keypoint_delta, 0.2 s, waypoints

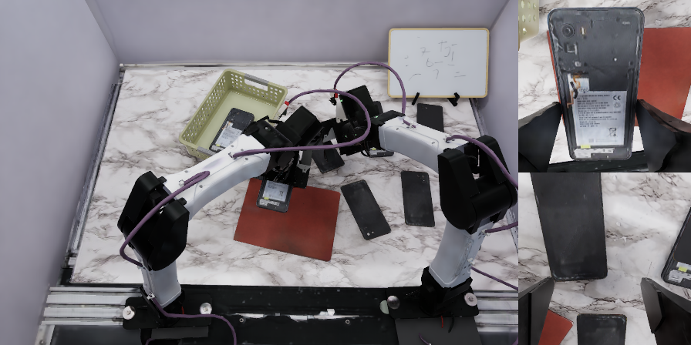R 205 880 560, -17 85 50, 94 -1 34, 92. L 28 804 434, 8 90 42, 97 2 -23, 75. Camera 940, -2 87 49, 100 2 0

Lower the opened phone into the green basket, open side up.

R520492503501492524515490510 L477475533496495502526500504
